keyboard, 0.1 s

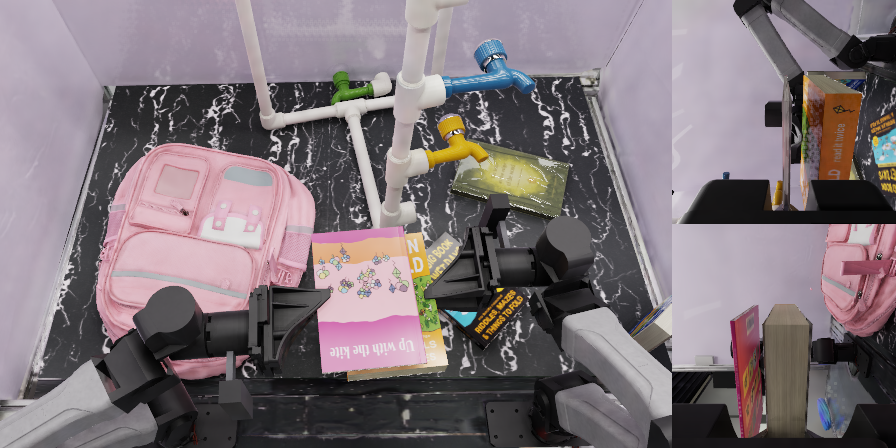R 113 716 299, -100 0 -3, 0 100 -1, 26. L -38 673 288, 100 1 7, -1 100 -1, 3. Camera 953, -2 86 51, 100 3 0

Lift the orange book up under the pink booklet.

R> x26 L> d2 f6 w3 q1 x3
